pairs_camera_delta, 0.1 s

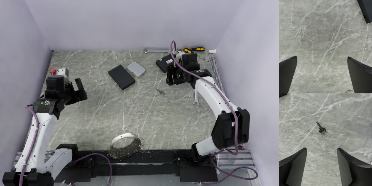R 174 -72 959, -33 -16 93, 93 -24 29, 54. L -304 14 868, 0 -27 96, 96 -27 -8, 88. Camera 957, 3 -51 -86

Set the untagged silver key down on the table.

R: position x=-16 y=+11 z=+22 rotation rx=-7.8 ry=+2.2 rz=-12.8 grip=-6
